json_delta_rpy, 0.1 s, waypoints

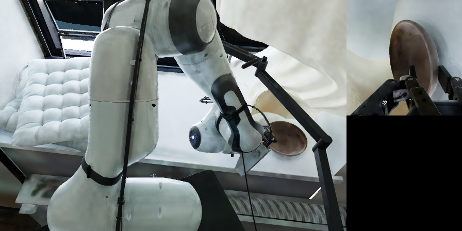R 183 -538 45, -8 -88 -48, 1 48 -88, 37. Camera -186 -10 849, 59 -24 -77, -38 -93 0

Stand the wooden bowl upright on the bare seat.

{"arm": {"position": {"x": 5.0, "y": -4.6, "z": -14.9}, "rotation": {"roll": 1.5, "pitch": -1.3, "yaw": 0.2}, "grip": 0.00}}
